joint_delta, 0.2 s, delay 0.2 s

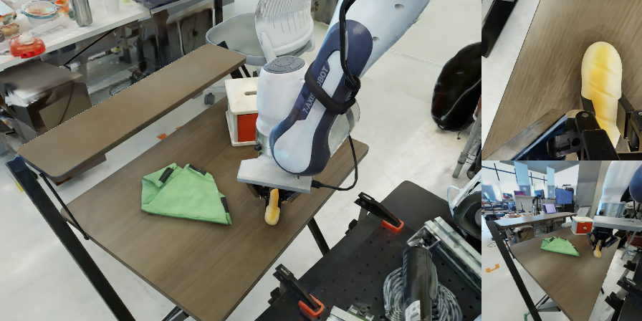R joints -6 31 5 -135 -16 166 68, 492 18 15, 0 0 -100, 81 58 0, 22. Camera 54 504 714, 56 -50 -66, -67 -74 0

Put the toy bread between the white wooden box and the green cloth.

R486451518484515464487478
